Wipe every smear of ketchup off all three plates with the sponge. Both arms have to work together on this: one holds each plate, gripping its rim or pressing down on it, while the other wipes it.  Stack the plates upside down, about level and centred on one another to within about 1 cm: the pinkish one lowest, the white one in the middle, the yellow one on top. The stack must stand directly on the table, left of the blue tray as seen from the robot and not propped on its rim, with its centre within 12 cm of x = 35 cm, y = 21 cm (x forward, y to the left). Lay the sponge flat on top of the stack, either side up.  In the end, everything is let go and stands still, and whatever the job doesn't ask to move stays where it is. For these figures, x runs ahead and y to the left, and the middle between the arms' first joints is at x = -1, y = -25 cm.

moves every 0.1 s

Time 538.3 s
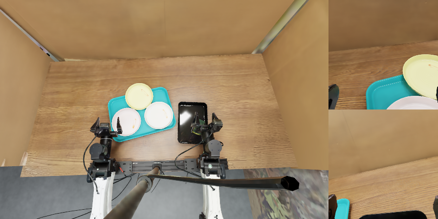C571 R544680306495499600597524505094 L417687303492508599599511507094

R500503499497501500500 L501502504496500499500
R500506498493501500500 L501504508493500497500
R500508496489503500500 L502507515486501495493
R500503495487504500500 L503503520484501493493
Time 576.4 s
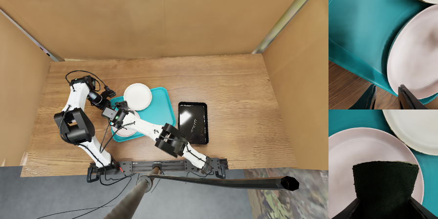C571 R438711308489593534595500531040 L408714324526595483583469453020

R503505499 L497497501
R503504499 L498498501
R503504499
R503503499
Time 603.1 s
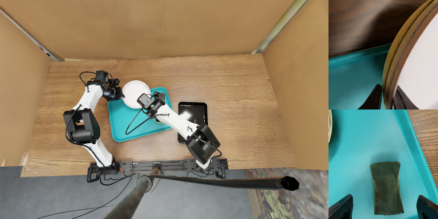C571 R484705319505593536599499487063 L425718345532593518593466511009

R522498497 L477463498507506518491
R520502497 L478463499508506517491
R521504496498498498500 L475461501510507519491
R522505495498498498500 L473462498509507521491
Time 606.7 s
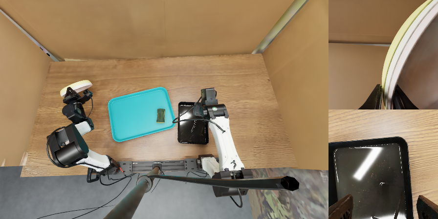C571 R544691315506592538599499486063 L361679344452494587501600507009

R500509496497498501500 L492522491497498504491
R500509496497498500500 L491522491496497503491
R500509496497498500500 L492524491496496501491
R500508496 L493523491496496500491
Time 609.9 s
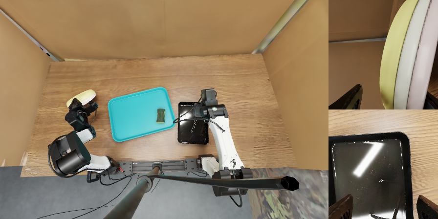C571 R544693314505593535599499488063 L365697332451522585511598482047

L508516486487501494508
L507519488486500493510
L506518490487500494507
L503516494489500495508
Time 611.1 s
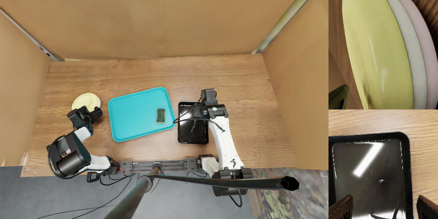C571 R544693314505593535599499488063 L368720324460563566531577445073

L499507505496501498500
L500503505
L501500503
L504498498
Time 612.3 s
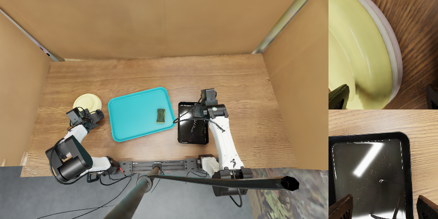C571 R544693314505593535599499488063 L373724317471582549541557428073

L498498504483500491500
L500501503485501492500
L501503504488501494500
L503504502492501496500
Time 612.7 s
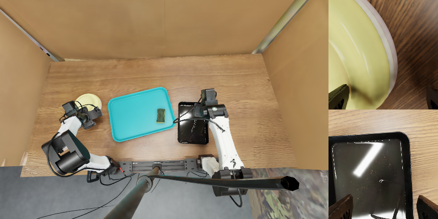C571 R544693314505593535599499488063 L372725316478591535545541421073

L504505500495501497500
L507505497497501498500
L508505494497501498500
L510503492497501498500
L511501490497501498500
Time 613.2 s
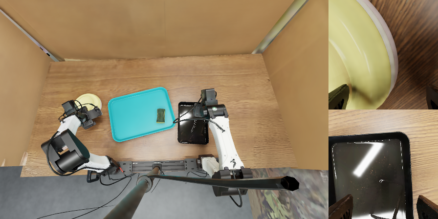C571 R544693314505593535599499488063 L372725316479592533546539420073

L512493489497501498500
L511484491498501498500
L509471494
L507462497
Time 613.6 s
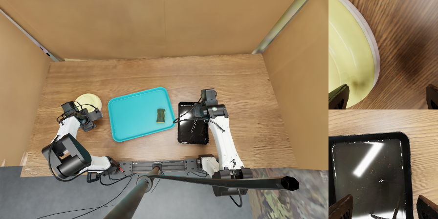C571 R544693314505593535599499488063 L375723311481594528547534418073

L512459504502499500500
L519461508503497500500
L532475508501493499500
L540485508501490497500
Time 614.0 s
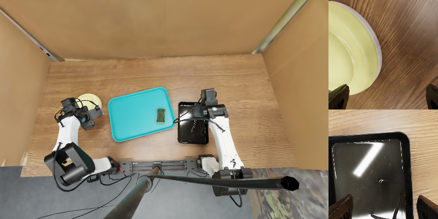C571 R544693314505593535599499488063 L382712312481594527548533419073

L542491507500487496500
L542493505500485496500
L543494504499484496500
L543494504499483496500
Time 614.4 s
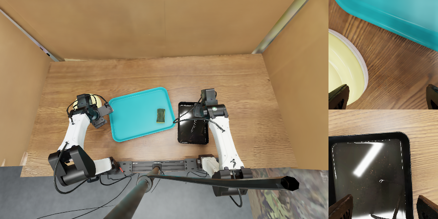C571 R544693314505593535599499488063 L396712313483596522556528422073

L543494504500482497500
L543492507501482497500
L542493506500482496500
L542495506499482496500
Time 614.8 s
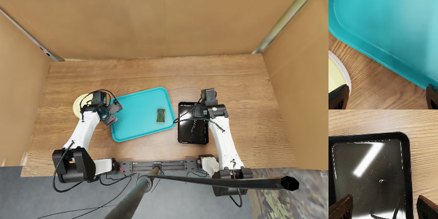C571 R544693314505593535599499488063 L410711314483597519567526430073

L543498506498482496500
L544499505498483496500
L544498505499483496495
L545498504498483496495
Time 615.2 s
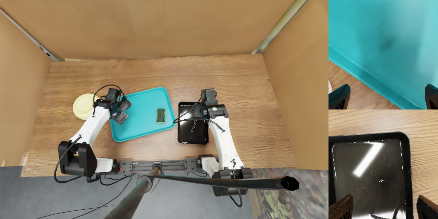C571 R544693314505593535599499488063 L424711315485598515576521438070

L545498504498483496500
L545499504498483496500
L546499503498483496500
L547499503497483496500
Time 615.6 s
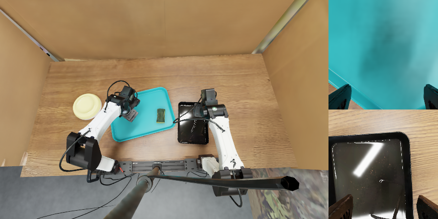C571 R544693314505593535599499488063 L438711317485598511584518448069

L548499502497483495500
L549499502497484495500
L549500500497484494500
L550500500496484494500
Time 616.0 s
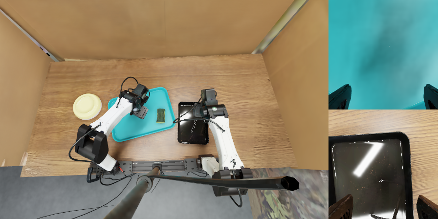C571 R544693314505593535599499488063 L450710319487599509590515458069

L550501499495484494500
L550501499495485495500
L548501498496486495495
L544501497496487495495
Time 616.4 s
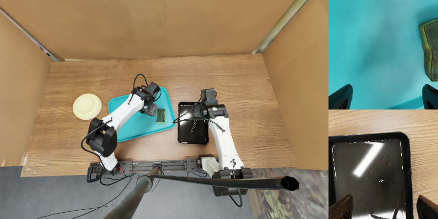C571 R544693314505593535599499488063 L466710320491599505595510471065

L538501496496488496500
L533502496495489497500
L527502495496491497500
L524502495496493497500
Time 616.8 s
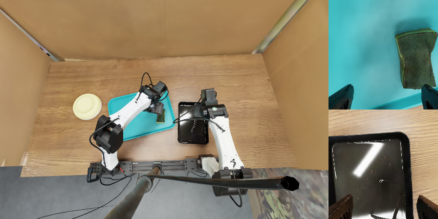C571 R544693314505593535599499488063 L475711320494600503598507480064

L520501494496495498500
L519502495496496498500
L517503494496497499500
L517503494496497499500
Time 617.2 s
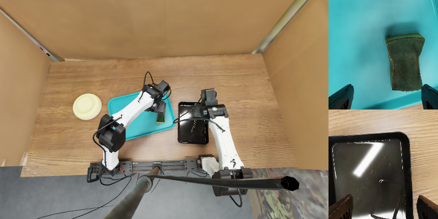C571 R544693314505593535599499488063 L478710321495600502599505484064

L517503493496497499500
L516502493497498499500
L512502493497498499500
L509502493497499500500
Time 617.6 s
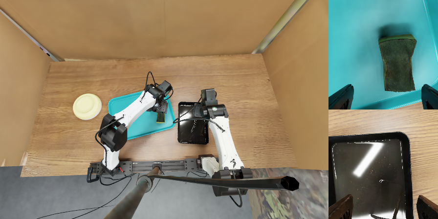C571 R544693314505593535599499488063 L481710321496600501599504487064

L508503494497500500500
L508503494497500500500
L507503493497500500500
L506502494
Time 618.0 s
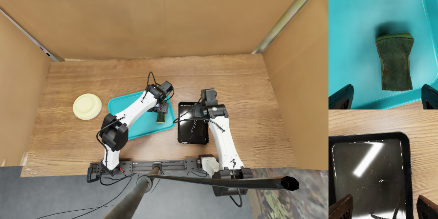C571 R544693314505593535599499488063 L482711320496600500599504487064

L504501497
L502500499
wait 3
L501504499
L501508498500498500500
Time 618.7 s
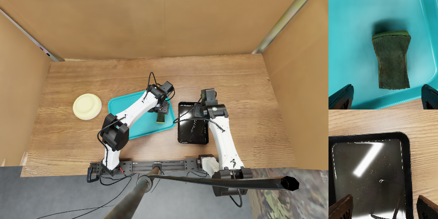C571 R544693314505593535599499488063 L483711319496600499599503487064

L502517496499496501500
L502525495499494501500
L500532492498493502500
L498533490498493502500
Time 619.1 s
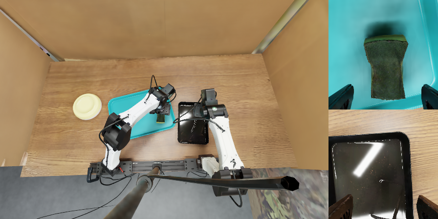C571 R544693314505593535599499488063 L485716319498600500600502491064

L497532492498494502500
L496533493498495502500
L495530494498497502500
L494527494498498502500
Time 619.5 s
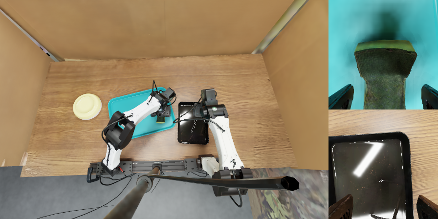C571 R544693314505593535599499488063 L485725318498600499600502497064

L495519495
L495514495
L495510495
L495509495
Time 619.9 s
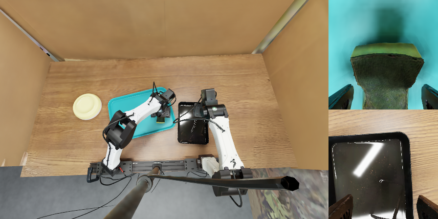C571 R544693314505593535599499488063 L485728318497600499600502497064

L495508495
L495508495
L495508495
L495508496
L496506497499500502490
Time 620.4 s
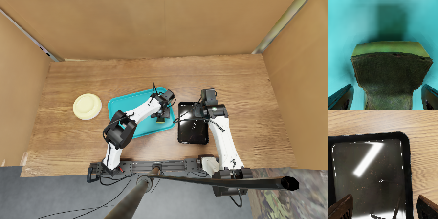C571 R544693314505593535599499488063 L485729317497600498600503497062

L498504499500500501490
L499502500500500501476
L499501500500500500480
L499497500500500500483
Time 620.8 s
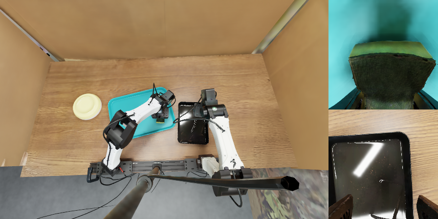C571 R544693314505593535599499488063 L485730317497600498600503497043

L499493500500500500486
L499478500500500500486
L500464501500500500486
L499453505
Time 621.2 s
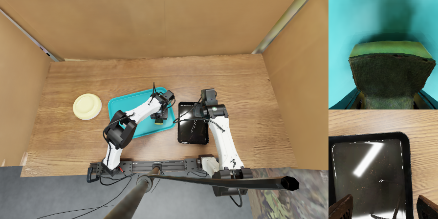C571 R544693314505593535599499488063 L482727314492599492600508497043

L500445512506500495490
L487453515507500494490
L473461517507501494490
L465471517505501496490
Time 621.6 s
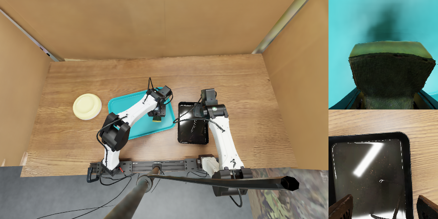C571 R544693314505593535599499488063 L478718316494600495600505498043

L458481512503501498490
L457486509503503498490
L456485509503503498490
L456483513505503497490
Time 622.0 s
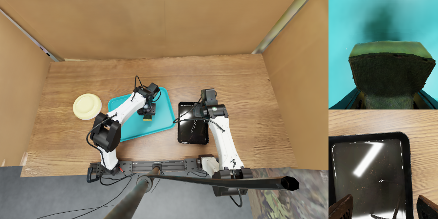C571 R544693314505593535599499488063 L464718318494600493600506499043

L457483513505503497490
L457485512505504497490
L456485512504504498490
L455486511504504498490
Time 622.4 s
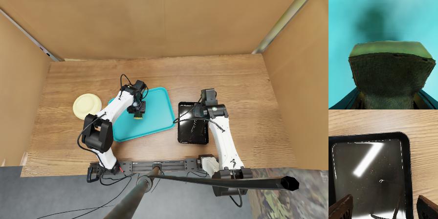C571 R544693314505593535599499488063 L449717320495600493600505500043

L456486511505504498490
L455486510505504498490
L456485511505504499490
L456485511505504499490
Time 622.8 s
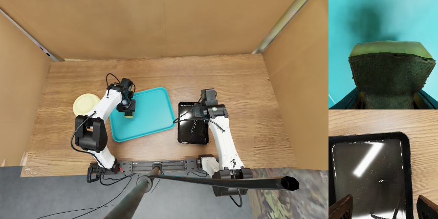C571 R544693314505593535599499488063 L435717322496600493600504500043

L455486510505505499490
L454486510505505499490
L454486510505504500490
L455486510505504500490
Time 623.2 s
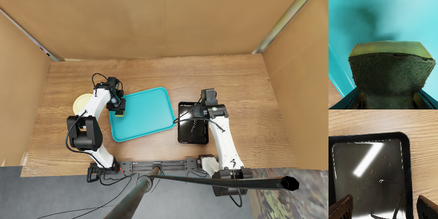C571 R544693314505593535599499488063 L421717324497600493600503500043

L454485512505504500490
L454486513505505500490
L453486515505505500490
L453490514504505500490
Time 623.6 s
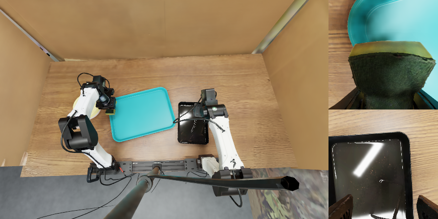C571 R544693314505593535599499488063 L408715326497600496600503500043

L454492512502504500490
L454492512502504501490
L453491512503504501490
L452491512503504501490
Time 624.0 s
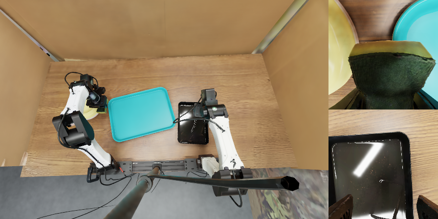C571 R544693314505593535599499488063 L394716328498600496600502500043

L451491511503504501490
L451491511503504501490
L453491510502504501490
L467491508502503501490
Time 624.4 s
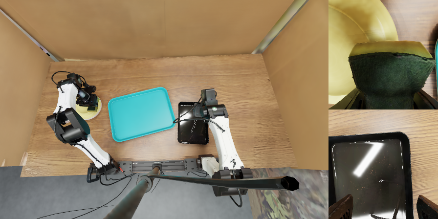C571 R544693314505593535599499488063 L378716331498600496600502499043

L470492507503503501490
L472491506503503501490
L470491507503502501490
L472492505502502501490
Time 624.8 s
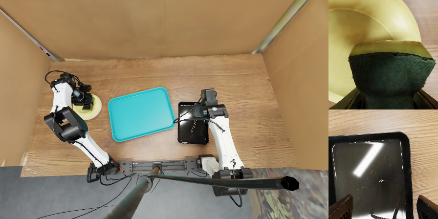C571 R544693314505593535599499488063 L371716332498600496600502498043

L477492505502502501490
L480492504502502501490
L481491504502502501490
L482491503
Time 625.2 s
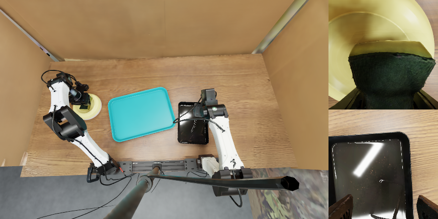C571 R544693314505593535599499488063 L368716333498600496600502497043

L482492503503501501490
L483492503
L484492503
L487492502
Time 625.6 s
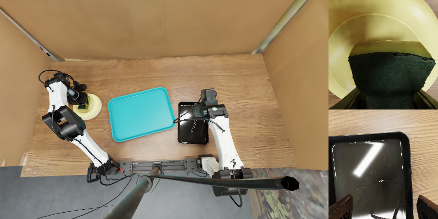C571 R544693314505593535599499488063 L364716333498600496600502497043

L490492502
L491492501
L492492501
L492492501
L492492501
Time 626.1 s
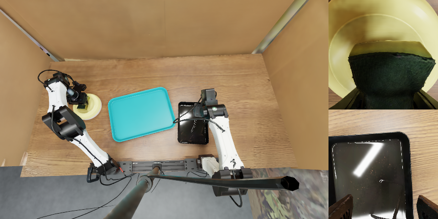C571 R544693314505593535599499488063 L363715333498600497600502497042

L493493501
L496495501
L499497501
L500498501
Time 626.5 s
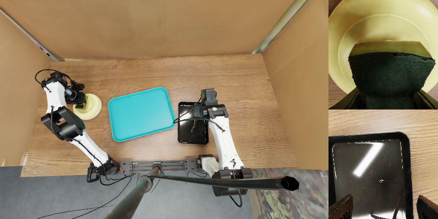C571 R544693314505593535599499488063 L362714333497600498600503496042

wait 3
L501505501
L500510501
L501518499
L502527498
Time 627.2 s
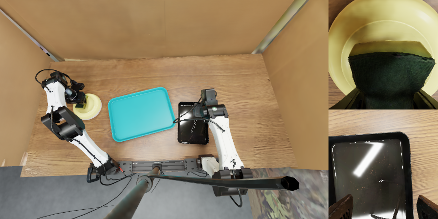C571 R544693314505593535599499488063 L361715335496600500600504496042

L504528494497500499490
L504525493496500499490
L504518494497500499490
L503514495
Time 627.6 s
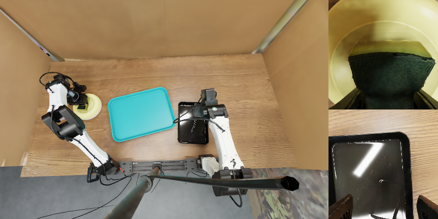C571 R544693314505593535599499488063 L361720334497600499600503496042

L503511495
L503510495
L503510495498500499514
L503509495498500499510
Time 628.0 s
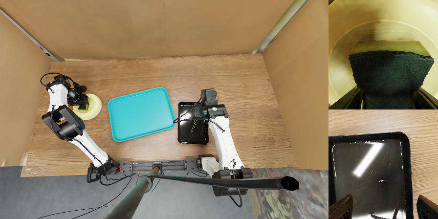C571 R544693314505593535599499488063 L362721334497600499600503496046

L502505496498500499521
L501501498499500500514
L501489499499500500507
L501477499
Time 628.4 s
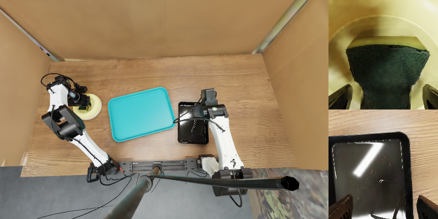C571 R544693314505593535599499488063 L362722333498600498600502496067

L499463501
L497454505504500503500
L502447497510500506500
L507440488515500509500
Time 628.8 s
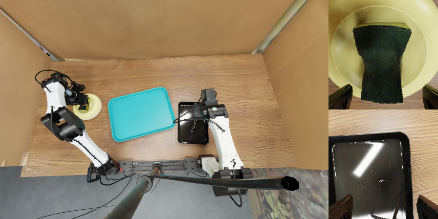C571 R544693314505593535599499488063 L363712331498600497600502496067

L511435481518500510500
L510436481519500510500
L507459486512500507500
L504479491506500503500
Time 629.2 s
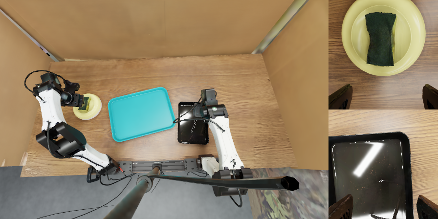C571 R544693314505593535599499488063 L366695326488598513599512497067

L501492496
L501494498
L500492499
L500491499
L500491499
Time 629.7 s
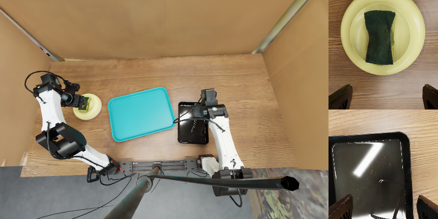C571 R544693314505593535599499488063 L366695325488598513599512497067

L500492499
L501494500
L501497500
hold
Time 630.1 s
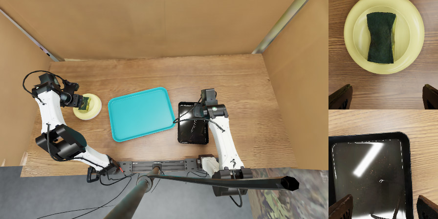C571 R544693314505593535599499488063 L366693325487598516599513498067

hold
hold
hold
hold
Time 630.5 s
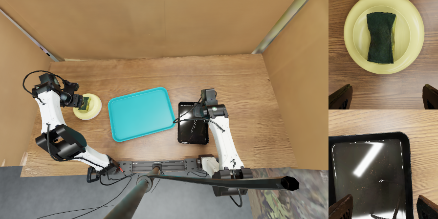C571 R544693314505593535599499488063 L367693325487598516599513498067

hold
hold
hold
hold
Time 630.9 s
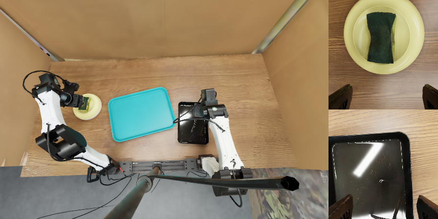C571 R544693314505593535599499488063 L367693325487598516599513498067

hold
hold
hold
hold
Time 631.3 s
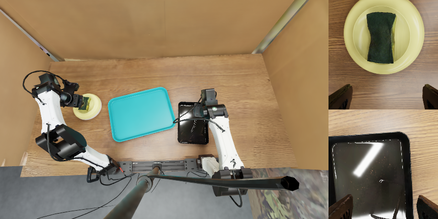C571 R544693314505593535599499488063 L367693325487598516599513498067

done
